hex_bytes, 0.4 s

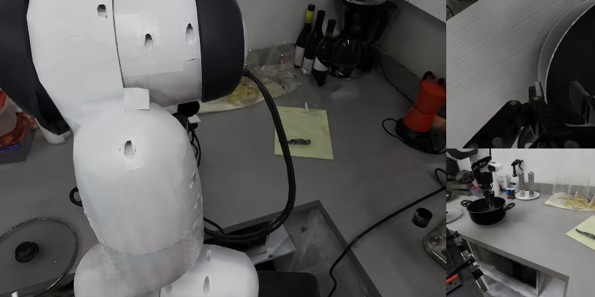R -152 731 592, -6 100 0, -98 -6 17, 35. Camera 874, 0 73 69, 100 0 0

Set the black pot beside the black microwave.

8027F190B80080080097D
